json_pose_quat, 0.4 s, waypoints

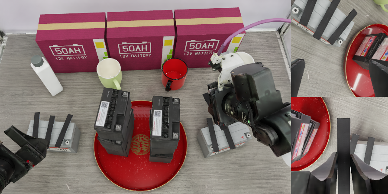R 281 -171 243, 62 27 -74, 37 -93 -2, 15. L 179 296 210, 79 3 -61, 40 -79 47, 86. Camera 1 0 858, 45 1 -89, 0 -100 -1
{"right": {"position": [0.281, -0.171, 0.243], "rotation": [0.079, -0.915, -0.173, -0.355], "gripper": 0.015}, "left": {"position": [0.179, 0.296, 0.210], "rotation": [0.130, 0.846, 0.299, 0.422], "gripper": 0.086}}

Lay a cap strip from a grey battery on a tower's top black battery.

{"right": {"position": [0.261, -0.066, 0.326], "rotation": [0.014, -0.932, 0.023, -0.362], "gripper": 0.000}}
